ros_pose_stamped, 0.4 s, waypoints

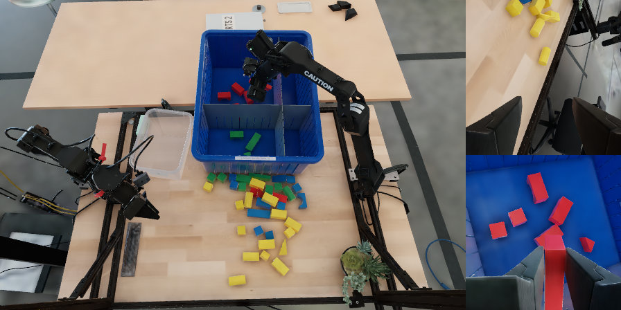R 356 -63 233, 40 33 -85, 90 -30 31, 14. L -127 254 222, -42 -70 -57, -52 -33 79, 40. Camera -334 20 1026, 44 0 -90, -2 -100 -1
right_pose: {position: {x: 0.3562, y: -0.0633, z: 0.2329}, orientation: {x: -0.760, y: -0.591, z: -0.270, w: 0.007}}
right_gripper: {position: 0.0135}
left_pose: {position: {x: -0.1267, y: 0.2538, z: 0.2217}, orientation: {x: 0.813, y: -0.356, z: -0.061, w: 0.458}}
left_gripper: {position: 0.0402}

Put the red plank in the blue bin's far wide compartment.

right_pose: {position: {x: 0.4162, y: -0.0698, z: 0.1482}, orientation: {x: -0.789, y: -0.568, z: -0.232, w: -0.035}}
right_gripper: {position: 0.0000}
left_pose: {position: {x: -0.1271, y: 0.2542, z: 0.2211}, orientation: {x: 0.813, y: -0.356, z: -0.062, w: 0.457}}
left_gripper: {position: 0.0407}
